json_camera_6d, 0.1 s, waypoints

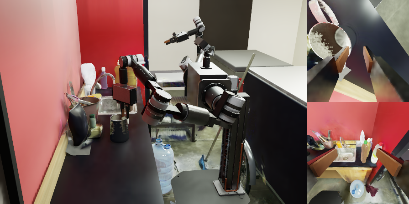R 104 -462 2314, -93 37 1, -12 -33 94, 74. L -150 72 1589, 1 94 34, 74 22 -63, 28. Camera 774, 0 -94 -34
{"right": {"position": [0.104, -0.462, 2.314], "rotation": [-0.355, -0.866, -0.352, -0.120, -0.331, 0.936], "gripper": 0.074}, "left": {"position": [-0.150, 0.072, 1.589], "rotation": [0.672, -0.259, 0.694, 0.741, 0.220, -0.635], "gripper": 0.028}}

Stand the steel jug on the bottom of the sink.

{"right": {"position": [0.104, -0.462, 2.314], "rotation": [-0.355, -0.866, -0.352, -0.120, -0.331, 0.936], "gripper": 0.074}, "left": {"position": [-0.119, 0.047, 1.533], "rotation": [0.671, -0.258, 0.695, 0.742, 0.223, -0.633], "gripper": 0.028}}
